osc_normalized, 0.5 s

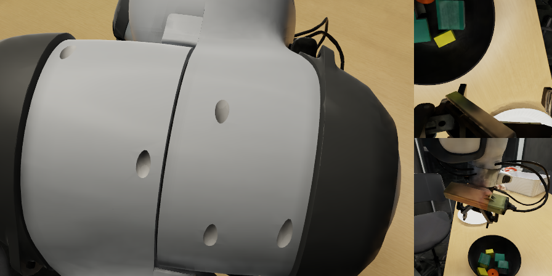R 398 -106 121, 3 22 -97, -34 92 20, 88. Camera -187 2 856, 63 -13 -77, -20 -98 0

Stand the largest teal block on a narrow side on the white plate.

[-0.279, -0.421, -0.098, 0.012, -0.181, 0.059, -1.00]
